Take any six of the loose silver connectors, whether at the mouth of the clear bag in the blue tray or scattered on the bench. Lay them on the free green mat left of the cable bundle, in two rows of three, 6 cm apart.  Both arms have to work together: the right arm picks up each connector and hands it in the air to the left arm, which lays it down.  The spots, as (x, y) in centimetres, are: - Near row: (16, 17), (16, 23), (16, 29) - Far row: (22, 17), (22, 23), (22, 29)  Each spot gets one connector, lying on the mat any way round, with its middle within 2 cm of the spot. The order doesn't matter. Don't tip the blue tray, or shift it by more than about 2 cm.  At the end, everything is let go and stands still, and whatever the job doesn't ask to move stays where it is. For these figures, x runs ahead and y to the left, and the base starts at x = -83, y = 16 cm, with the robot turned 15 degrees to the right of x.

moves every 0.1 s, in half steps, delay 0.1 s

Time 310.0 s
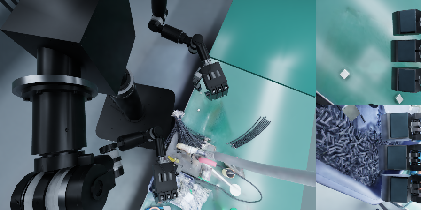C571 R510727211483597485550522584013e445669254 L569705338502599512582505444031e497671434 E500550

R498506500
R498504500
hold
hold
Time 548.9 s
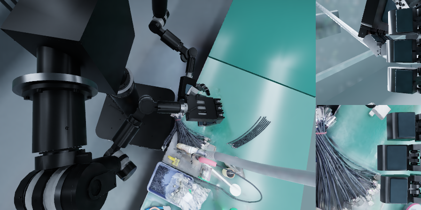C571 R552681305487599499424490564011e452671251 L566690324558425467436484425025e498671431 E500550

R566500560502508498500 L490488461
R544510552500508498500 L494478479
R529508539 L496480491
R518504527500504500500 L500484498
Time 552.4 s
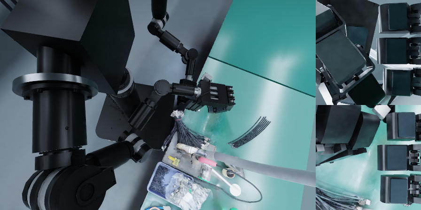C571 R566683320487599501428490569011e467664266 L563682316557425466436485424008e497670428 E500550

hold
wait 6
R502498500500500500513
R500500500500500500513
hold
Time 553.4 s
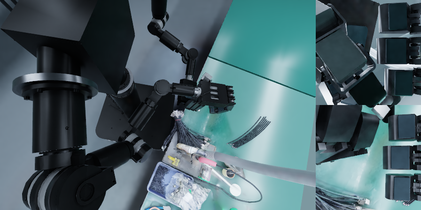C571 R567683320487599501428490569022e467664266 L564682316558425466437485424008e497670428 E500550

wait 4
R500498500
hold
R500494500
R502490500
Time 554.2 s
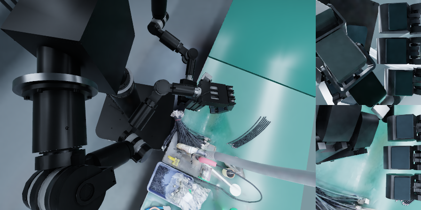C571 R567683320487599501428490569022e467664266 L564682316557425466437485424008e497670428 E500550

R502482498
R500476498e513498495
R502466498e518496498
R502458498
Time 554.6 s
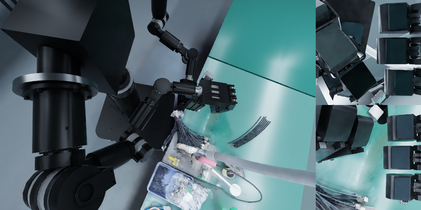C571 R567679320487599501428490569022e468663266 L564682316557425466437485424008e497670428 E500550

R502474500
R500494500
hold
hold
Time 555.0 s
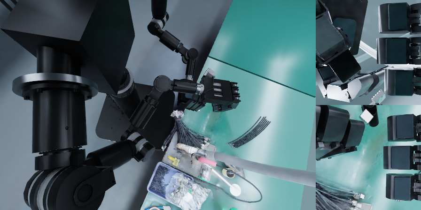C571 R567674320488599501428490569022e470663267 L564682316557425466437485424008e497670428 E500550

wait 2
R497488495 L502504510
R494476489 L502510520
R476474462500494500506 L504516528498498509500
R459476439500488500506 L505520536497494517500
R425506424502488500500e445542411 L509518523498488537500
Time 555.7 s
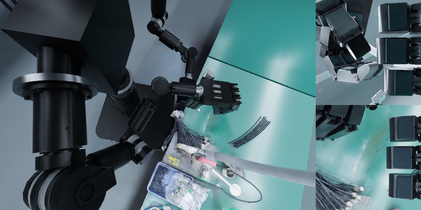C571 R562669312488599500425491566028e464666259 L564685322562429468439481423008e494671430 E500550

R397534417502488500505e419544386 L512516508495484556500
R381550416498490502505 L513512502492482561500
R373558418498492502500 L510512500492482561500
R376548411498506500500 L512510500494482558500
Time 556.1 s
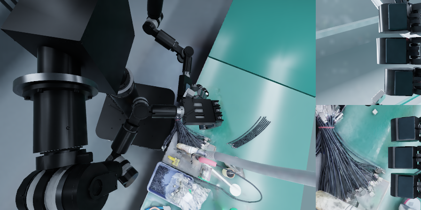C571 R541676297488599500421490560031e449672241 L567689323589459479461458418008e489671429 E500550

R381542398496522503500 L512512500494482560500
R395530385498542500500 L515512501494482560500
R407524374498560500500 L515510501494482558500
R432530375496566501500 L514514497494482558500e487488456
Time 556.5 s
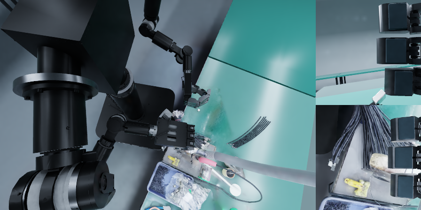C571 R517683274488599504437489577031e427670225 L570692324600505493497444417008e484669423 E500550

R452538377498566502500 L515520495494482560500e495486454
R465540379498566500500 L518530488494482560500
R467544380498566500500 L519538482494480558500
R485544391498562502512 L518542478494480560500
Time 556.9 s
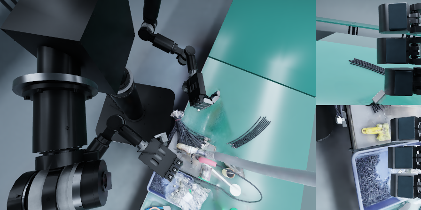C571 R507692247490599509483490598031e419668228 L573698322586550505535448422008e484667414 E500550

R502544400496560503512 L520542477494482560500
R529544414495556503525 L520542479494482558500e547488472
R550544426493550504524 L520542479494480559500e552488477
R557544431493548504530 L522542479494482560500
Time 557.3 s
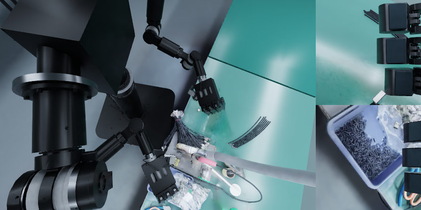C571 R511703224492599508531495595067e431670238 L576710316547587513569473433008e494662404 E500550

R555544429493548504523 L522542479494482560500
R546534445495538503518 L519544482497484552500
R534524460496528503512 L517544484497486544500
R518510480498514500500 L510544488497492525500
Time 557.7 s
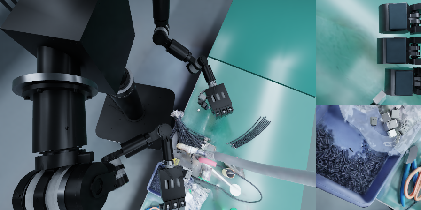C571 R520711213491599506555499583101e449672244 L579719313510599513581500442008e505659399 E500550

R503502495 L504544491499498506500
R500500500 L500538492
L499532496
L502520498
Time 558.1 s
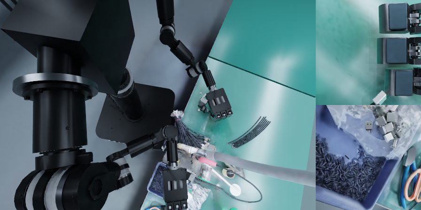C571 R522712212491599506558500581101e453671245 L580729312503599514582505444008e513655397 E500550

L500510498
hold
hold
L500496500500500500516
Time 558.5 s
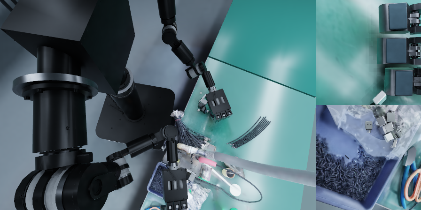C571 R522712212491599506558500581101e453671245 L580731311502599513583506444008e515654397 E500550

L500492500500500500516e494508511
L500484502500500500505e486512513
L501478504
L498456511
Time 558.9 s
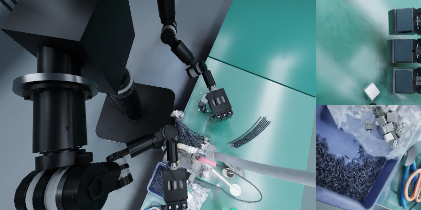C571 R522712212491599506558500581101e453671245 L581728311502599512583506444024e513656399 E500550

L497438517
L497450515
L496462511
L499480506
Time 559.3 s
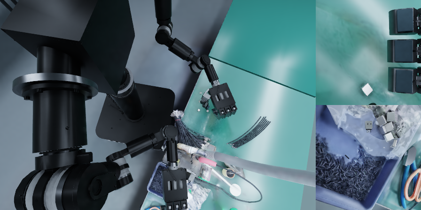C571 R521712212491599506559500581101e453671245 L580715314501599512583506444025e507659402 E500550

hold
hold
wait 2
R503498493495492503500
R503496487489484506500
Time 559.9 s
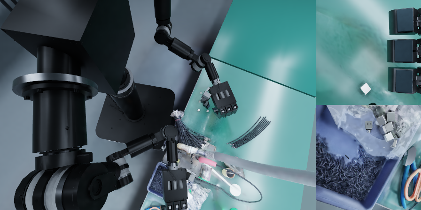C571 R522711211491599505557501582101e451672243 L580714314502599512583505444025e506660402 E500550

R505496476482470510500
R510496469474458514500
R509494465472456514505
R509494463472456514505
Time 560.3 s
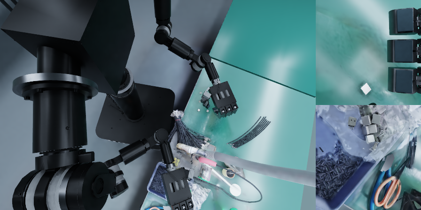C571 R523711207484598487535517592103e445672234 L580714314502599512583505444025e506660402 E500550

R509494463472456514500
R509492463472456514500
R507492464472456514506
R507494464472456514506
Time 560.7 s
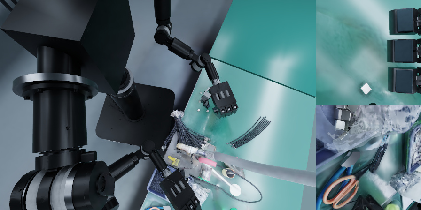C571 R526709199483591462501539592108e436670216 L580714314502599512583505444025e506660402 E500550

R509494463472456514500
R509494463472456514500
R505506474479470508500
R503516483489484504500
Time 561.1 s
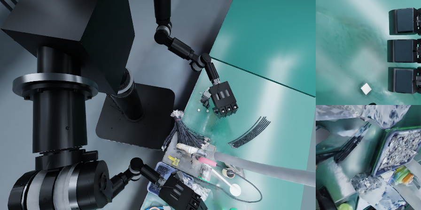C571 R527708192490580441469554578110e430663197 L580714314502599512583505444025e506660402 E500550

R501516494495494503500
R500514498
R500508500
hold
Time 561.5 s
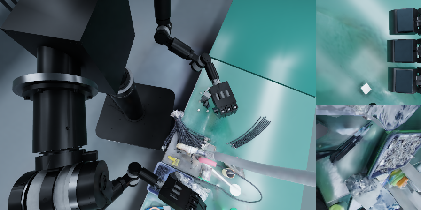C571 R527712191492577437464556574110e430661195 L580714314502599512583505444025e506660402 E500550

hold
hold
R500502500
R500504500
hold
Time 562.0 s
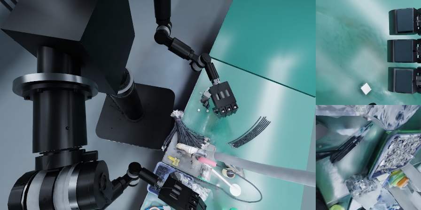C571 R527712191492577437464556574110e430661195 L580714314502599512583505444025e506660402 E500550

R500504500
hold
R500502500
R500504500
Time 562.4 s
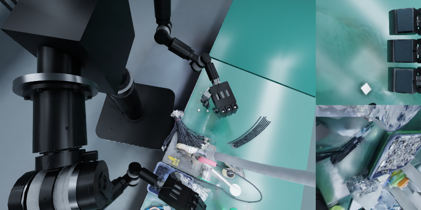C571 R527713191492577437464556574110e430662195 L580714314502599512583505444025e506660402 E500550

R500504500
R500502500
R500502500
R500504500
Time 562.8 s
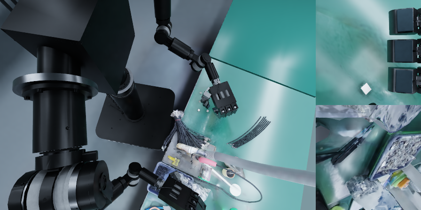C571 R527713191492577437464556574110e430662196 L580714314502599512583505444025e506660402 E500550

R500504500
R500500500
hold
hold
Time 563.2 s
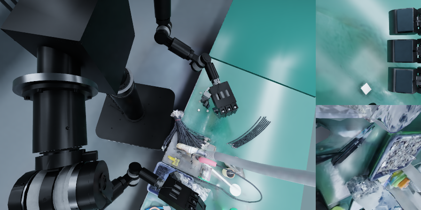C571 R527714191492577437464557574110e431662196 L580714314502599512583505444025e506660402 E500550

hold
R501502504
R502502508
R502502510
R502502512
R502502512
R504502509
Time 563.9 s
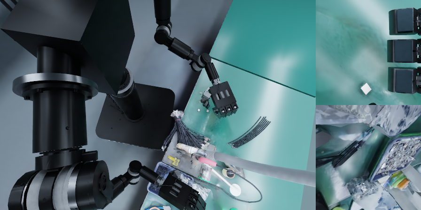C571 R528714193492577437465557574110e431663198 L580714314502599512583505444025e506660402 E500550

R504502509
R502502510
R502502510
R502502510
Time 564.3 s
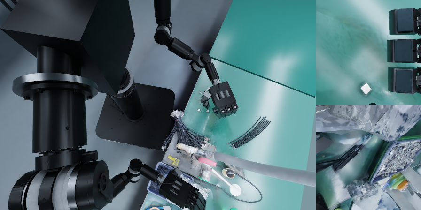C571 R528714195492577437464557574110e432664199 L580714314502599512583505444025e506660402 E500550

R502506510
R500508510
R500506510
R500506510
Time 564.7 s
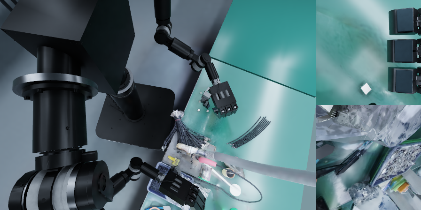C571 R529716197492577437464556574110e432665201 L580714314502599512583505444025e506660402 E500550

R499506506
R499506504
R497504507
R497502507
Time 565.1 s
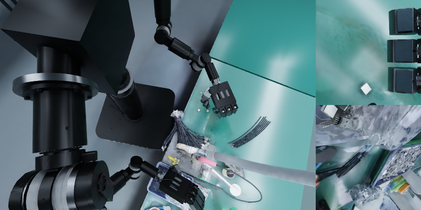C571 R528717198492577437465557574110e433666203 L580714314502599512583505444025e506660402 E500550

R499502506
R499502504
R497502505
R497502505
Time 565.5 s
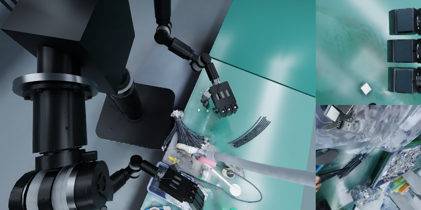C571 R528717200492577437465557574110e433666203 L580714314502599512583505444025e506660402 E500550

R499502504
R499500504
R497500505
R497502505
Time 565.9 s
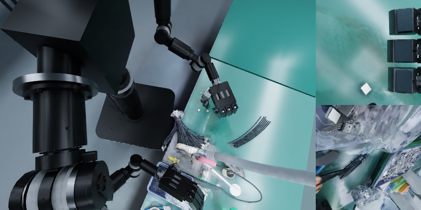C571 R528717200492577437465557574110e433666204 L580714314502599512583505444025e506660402 E500550

hold
R496500503
R496500503
R497502505
